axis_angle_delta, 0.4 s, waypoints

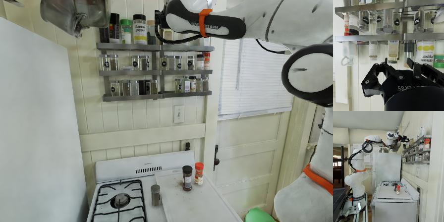R 664 -35 858, 83 -47 -30, 48 87 -2, 70. Camera -3 498 638, 77 -60 -23, -62 -79 0

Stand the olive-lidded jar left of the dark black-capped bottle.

position: 5.1 -4.0 -2.0; rotation: 0.51 -0.35 -0.79 1.7; gripper: 7.0
